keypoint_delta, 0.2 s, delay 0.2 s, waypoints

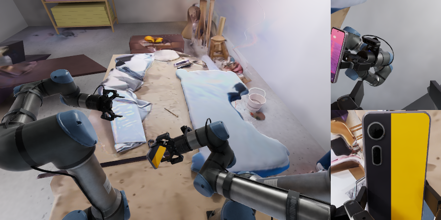R -49 645 355, -83 55 0, 49 74 -45, 79. L -209 515 528, 97 0 -23, 15 -77 63, 87. Camera 936, -1 71 70, 100 2 0

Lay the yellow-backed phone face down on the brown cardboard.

R471555445579620453582529516 L500500500501497505499503498
